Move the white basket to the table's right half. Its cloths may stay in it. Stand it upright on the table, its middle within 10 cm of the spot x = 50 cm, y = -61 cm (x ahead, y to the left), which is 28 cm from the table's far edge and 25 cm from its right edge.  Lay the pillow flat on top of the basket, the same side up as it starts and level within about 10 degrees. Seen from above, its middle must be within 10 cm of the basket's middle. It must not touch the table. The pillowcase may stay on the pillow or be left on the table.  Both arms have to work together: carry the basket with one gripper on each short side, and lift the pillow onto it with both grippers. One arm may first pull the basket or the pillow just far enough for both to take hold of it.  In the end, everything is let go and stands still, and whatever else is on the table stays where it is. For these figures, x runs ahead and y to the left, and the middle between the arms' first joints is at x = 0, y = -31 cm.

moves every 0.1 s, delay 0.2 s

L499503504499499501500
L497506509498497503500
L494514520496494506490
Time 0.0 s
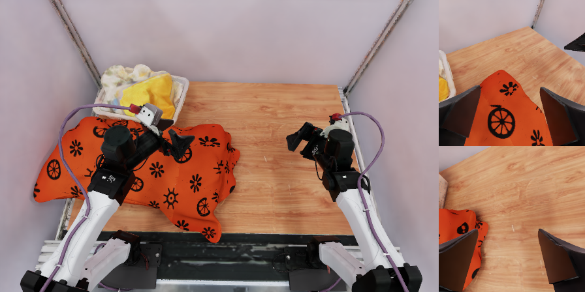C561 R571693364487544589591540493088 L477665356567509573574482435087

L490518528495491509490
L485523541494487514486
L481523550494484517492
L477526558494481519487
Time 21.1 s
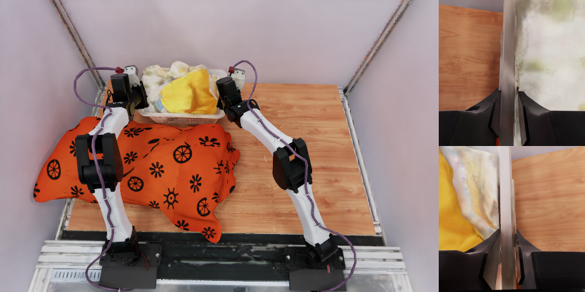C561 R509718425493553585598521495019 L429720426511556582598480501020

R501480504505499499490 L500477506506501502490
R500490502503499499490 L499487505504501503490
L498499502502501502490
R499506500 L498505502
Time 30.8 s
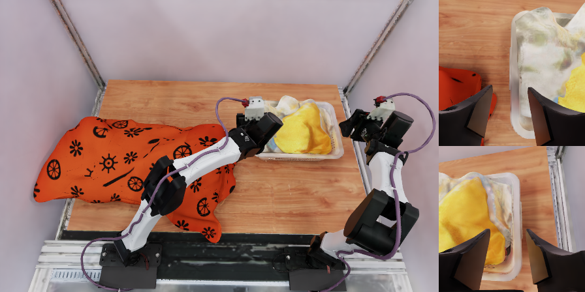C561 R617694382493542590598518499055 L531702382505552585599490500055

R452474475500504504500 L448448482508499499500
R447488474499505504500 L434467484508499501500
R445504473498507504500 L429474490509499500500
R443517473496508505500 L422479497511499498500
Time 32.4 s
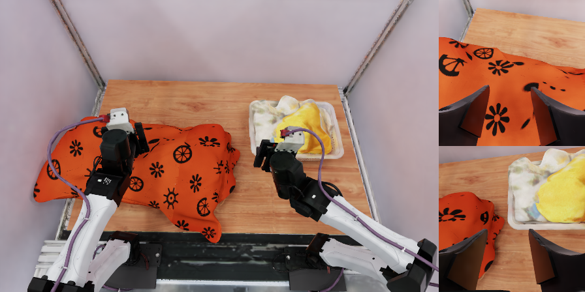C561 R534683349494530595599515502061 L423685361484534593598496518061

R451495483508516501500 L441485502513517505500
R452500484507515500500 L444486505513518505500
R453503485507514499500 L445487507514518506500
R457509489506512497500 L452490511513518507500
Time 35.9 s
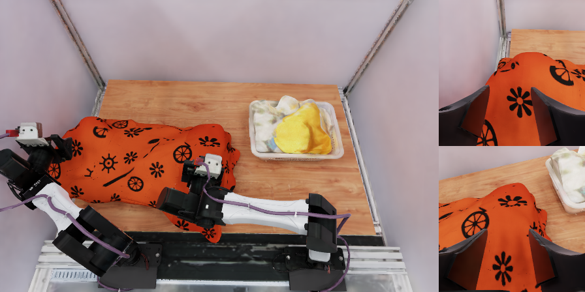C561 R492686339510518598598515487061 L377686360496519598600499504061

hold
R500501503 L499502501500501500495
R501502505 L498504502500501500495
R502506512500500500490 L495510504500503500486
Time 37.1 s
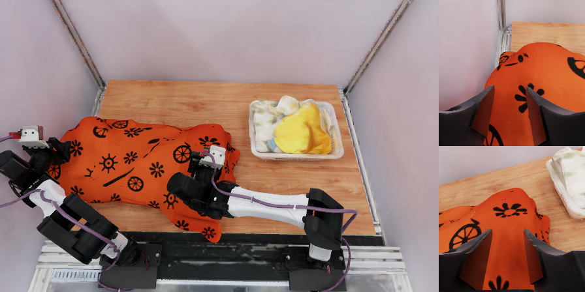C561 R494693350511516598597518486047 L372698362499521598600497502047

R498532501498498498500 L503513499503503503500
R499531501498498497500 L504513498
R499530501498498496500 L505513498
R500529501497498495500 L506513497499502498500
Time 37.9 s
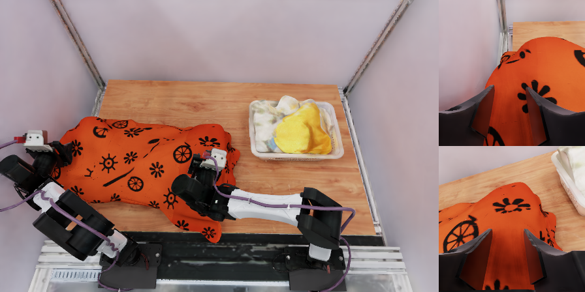C561 R493697351509516598597522487047 L372700363499517599600501500047

R502524500497498493500 L506513497498502496500
R502521500497499494500 L506513497497502495500
R501514501498499496500 L505513497497501495500
R501510500498499496500 L505513497497501495500
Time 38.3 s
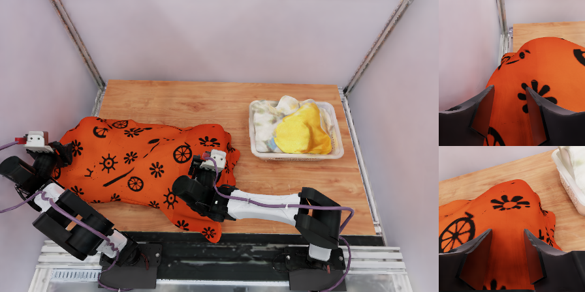C561 R493700351509516598597520488046 L372700363500515599600503499047

R500510499498499496500 L505512498497501495500
R500510499498499496500 L504511498497500496500
R500510499498499496500 L504510498497500496500
R501509498498499496500 L504510498497500496500
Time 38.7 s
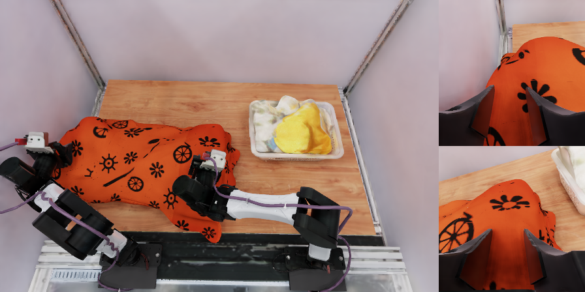C561 R493700351509516598597520487046 L372700363501515599600504499047

R501509498498499496500 L504511498497500496500
R501508498498499497500 L504510498497500496500
R500508499498499497500 L504510498497500496500
R500507499498499497500 L504510498497500496500
R500507498498499497500 L504510498497500496500
R500507499498499497500 L504510498497500496500
R500507499498499497500 L504510498497500496500
R500507499498499497500 L504510498497500496500
R500507498498499497500 L504510498497500496500
R500507499498499497500 L504510498497500496500
R500507499498499497500 L504510498497500496500
R500508498498498497460 L504510498497500496460
R500507498498499497460 L504510498497500496460
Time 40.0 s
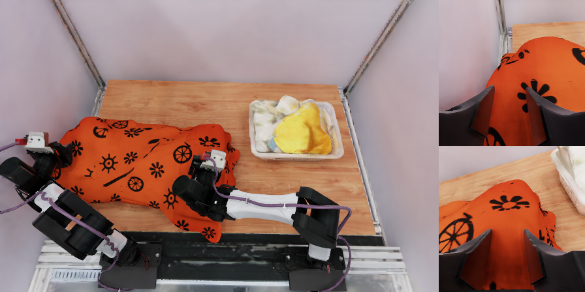C561 R493700351510515598597520487046 L372700363501515599600504499047

R501507498498499497466 L502510499497499496466
R496506498498497500487 L503508499497500495487
R496506498498497500487 L503508499497500495487
R496505498498497501487 L503508499497500495487
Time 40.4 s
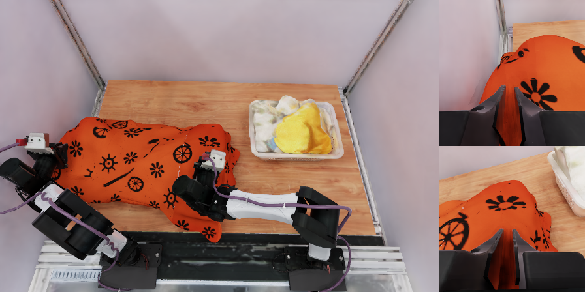C561 R495701351511515598598517486014 L372701362501515599600504498014

R497504498498498501490 L504506500497500496490
R497503498498498502490 L505503500498500496490
R499500498499498502490 L506498501499500497490
R501497499499498503490 L507493501499500498490
R503491499499498504490 L508485501500501500490
R505485499500498505490 L510477502501501501490
R506475500500498507490 L510465503503501504490
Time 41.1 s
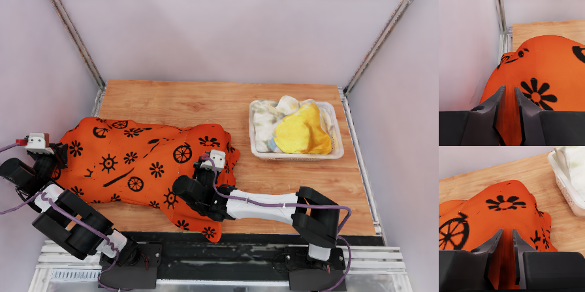C561 R495701351511515598598516486014 L372701362501516599600504498014

R505464501501499510490 L510452506505501506490
R503452501502499512490 L508438508508501508490
R500438501504499516490 L506425510510501511490
R496424501506499519490 L503409510512501514490
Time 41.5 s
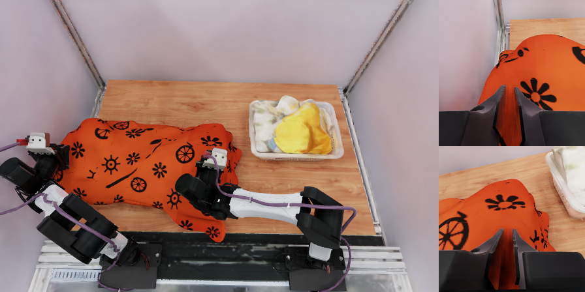C561 R498701352511518598598512487013 L375700361501520598600499499014

R493409501508500522490 L500394511515501517490
R493397501510501524490 L500386510516501519490
R496391500510501524490 L502386508516501518490
R499391498510501523490 L505391506515501517490
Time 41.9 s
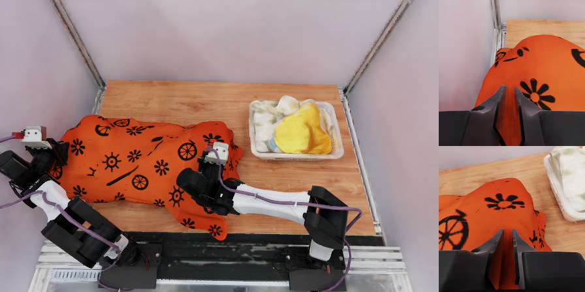C561 R498692353510520597599510488013 L375689362502521598600498499013

R502391497510501523490 L508394505514501515490
R504392497510501523490 L510395504514501515490
R505392496510501524490 L512395503514501515490
R509392496510501524490 L515396502513502515490
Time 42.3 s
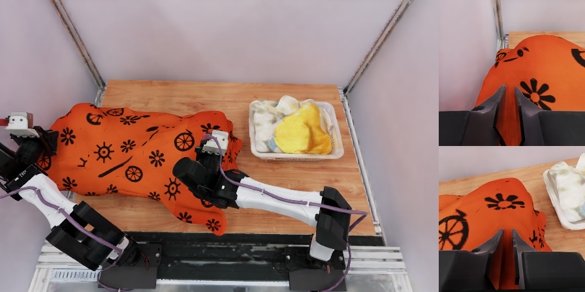C561 R497678354510520598599511488013 L374675362501521598600499499013

R511393495509501524490 L517397502513502515490
R515397495509501523490 L520401501513503514490
R517402495509502522490 L522408501512503513490
R518416495508502519490 L522421500510503510490
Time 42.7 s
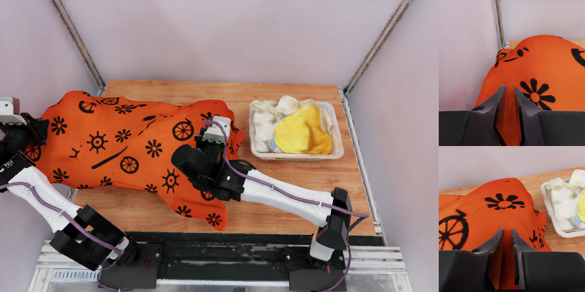C561 R499662354509520598599511488013 L376659362502520598600500498013

R518425495507501517490 L521431500508503508490
R516439495506501515490 L520444499507502506490
R514449494506501512490 L518452498506501505490
R511458494505500510490 L515458497506500505490
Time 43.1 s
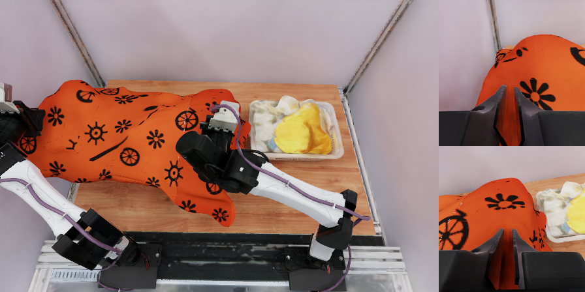C561 R503653354509520597599510489013 L380652362504522597600497497013

R509462494505500510490 L512459498507500506490
R507462494506500511490 L510456499509500508490
R506462494506500512490 L509453500511500511490
R505461495507501513490 L508448501512500513490
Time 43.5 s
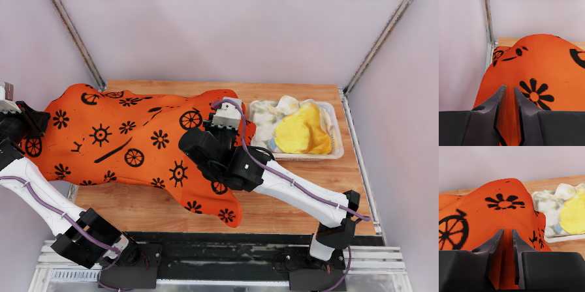C561 R505653354509523597599504489013 L382656361506529596599487498013

R504460496508501514490 L507446502513501514490
R504459496508501515490 L507445503514501514490
R503459496508501516490 L507443504515501515490
R503459496508502516490 L506443504515501515490
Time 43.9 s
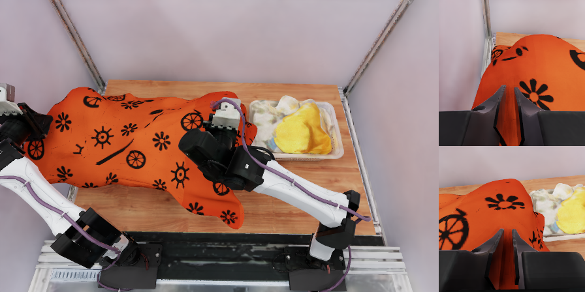C561 R505653353509524597599502490013 L382657360506531595599485499013

R503460496508502516490 L506445503515501515490
R502465497507501515490 L505451503514501514490
R500474497506501514490 L502462501512501513490
R499480497505501512490 L501474502508501510490
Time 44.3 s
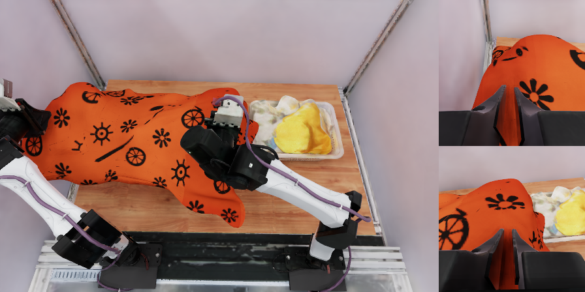C561 R506648353510521597599504489013 L384650361505526597599490498013

R496485499504501511490 L498485503506501507490
R494490501503500509490 L496494504503501504490
R494494501503500508490 L496500504
R495496501502500507490 L497503502
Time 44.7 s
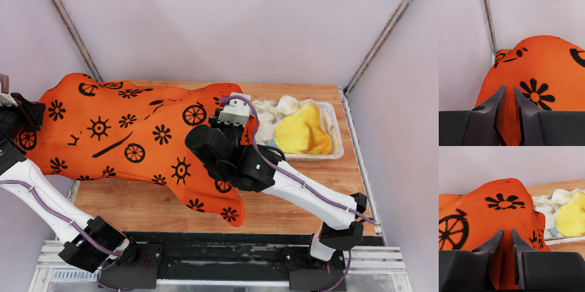C561 R507644352509519598599509489013 L385642361503519598600498497013

R496498501501500505490 L497505502
R497501500500499503490 L498507501
R497502500 L499507501
R497503500 L499507501
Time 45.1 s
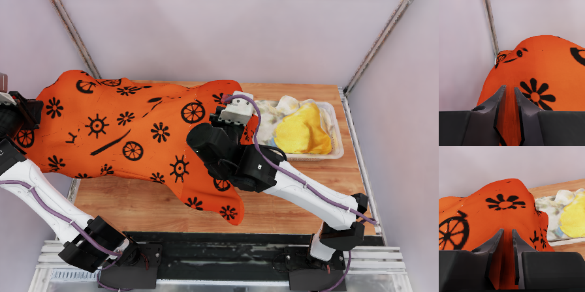C561 R507643353509517598598514489013 L384641361503517598600500497013

R497503500 L499507501
R498504500 L500506500
R498503500 L500505500
R498503500 L501504499
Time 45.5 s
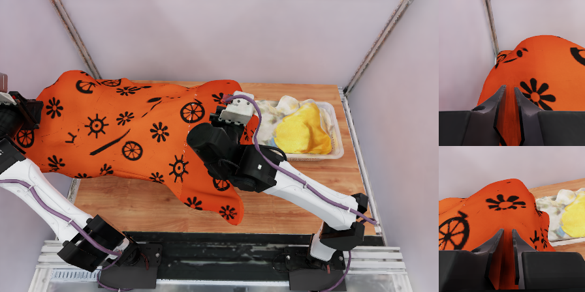C561 R507643353509517598598515489013 L384642361503518598600500497013

L501504499
L501503499
L501503499
L502503499
L502502499
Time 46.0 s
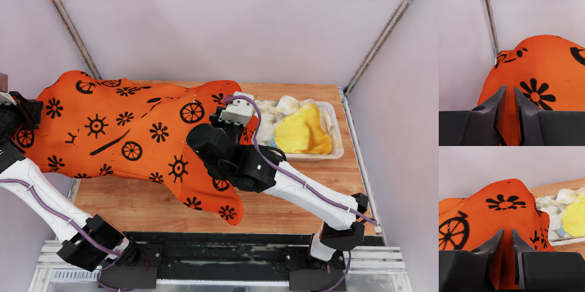C561 R507643353509517598598515489013 L383642362503518598600500497013

L502502499
L501502499
L501501499
L501501499
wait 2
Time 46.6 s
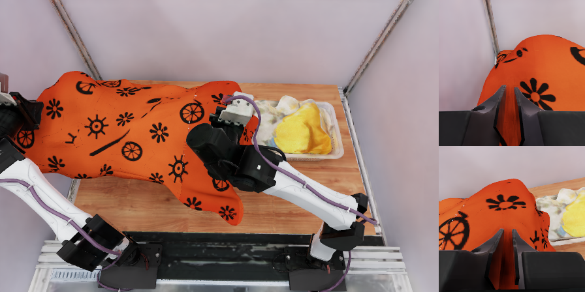C561 R506643353508518598598515489013 L383643361503519598600500497013

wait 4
R508502501500501499490 L509500502500502500490
R516504502500503498490 L517500503501504500490
R531506506499505498490 L532500506501507500490
R543506510499507497490 L546497508502510501490
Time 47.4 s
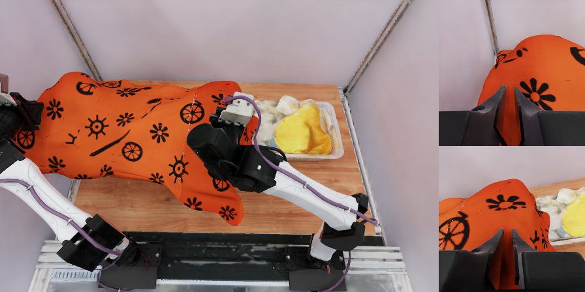C561 R507644352508518598598515489013 L384644361504520598600498496013

R558505515499509497490 L564491510503512503490
R567502519500510498490 L574487509504513503490
R577499524502512500490 L585486510505513503490
R581497529503513501490 L593485511505514502490
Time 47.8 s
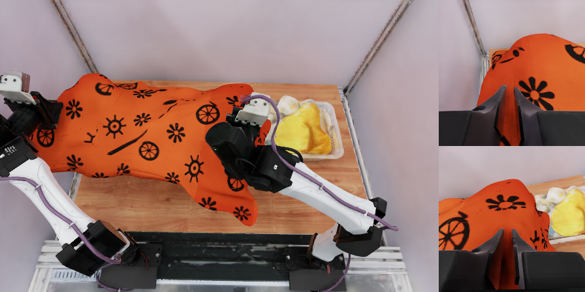C561 R522646354512520597598513485013 L399647366516522596599496484012

R582495533503513501490 L592486513504512502490
R578493536504512502490 L588486513504509501490
R574494538504510501490 L580488514503504500490
R573496539504509501490 L575489514503501500490
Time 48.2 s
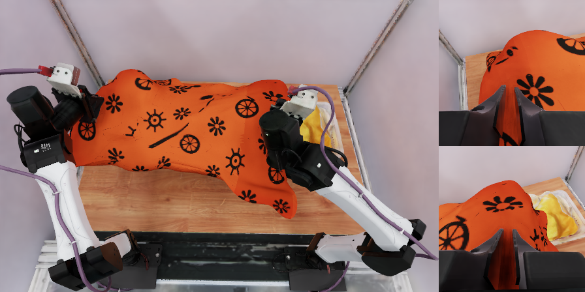C561 R549645360521521595596514476014 L427647372529524593596498471014

R574497541504509501490 L572489516503498499490
R574498541503508500490 L569489521504496499490
R574499542503506500490 L565486525505494499490
R573499541503505501490 L562479527507491500490
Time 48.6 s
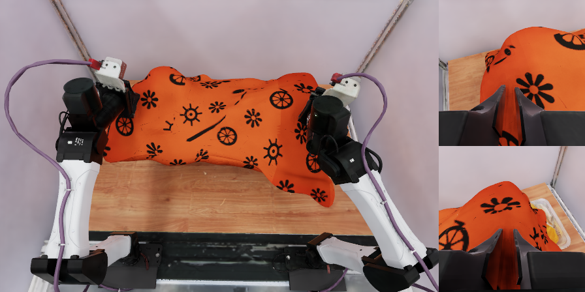C561 R572645368525522594595514472017 L450650376529528591595499470014

R571498542504502501490 L559471528510489499490
R570498544504501502490 L557467530512488498490
R567497543503498502490 L555466531513487497490
R565494541504497501490 L554465531514486495490
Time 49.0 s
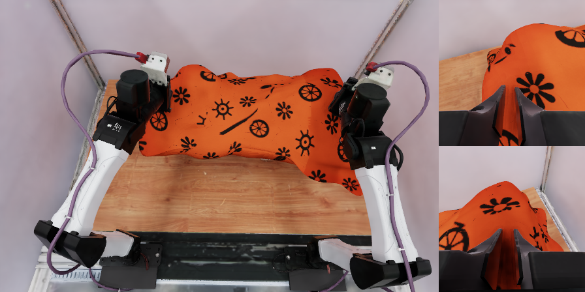C561 R596648379524525594595515472017 L473653384524533591596503473014

R560492536504495500490 L553464530515486494490
R555494532504493500490 L551465528515487494490
R549497528503492499490 L546469526514487494490
R545502525502491499490 L542473524514487494490
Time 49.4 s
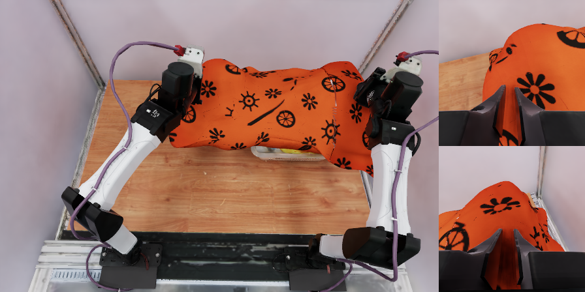C561 R613649388519525595595519476017 L490654391519532593597505478014

R536509519500491498490 L533482518512487495490
R530515515499491498490 L526489514510487496490
R520518510499491498490 L517494510509487497490
R512519508499491499490 L510496510509488498490
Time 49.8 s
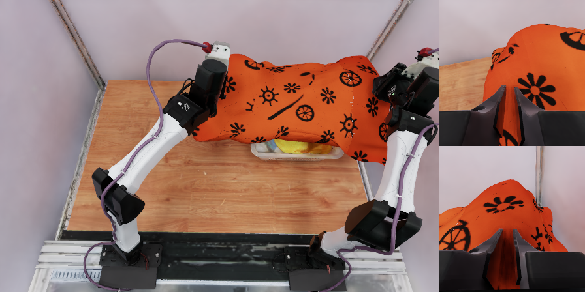C561 R625652394512524596596522482015 L503657396514531594598507483013

R505522505499491499490 L503499507508489498490
R501529504498492499490 L500503506508490499490
R499533503497493499490 L499506506508490498490
R498531502497493499490 L498504506509491498490
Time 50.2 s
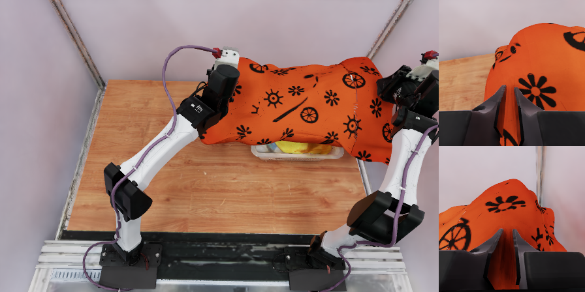C561 R628656396507522597597522488014 L505662397509532594599508488012

R498526501498494499490 L498500505509492497490
R500525500498496499490 L498501505509493497490
R501523499497497499490 L499498506508494496490
R501521498496498499490 L500496506508494496490
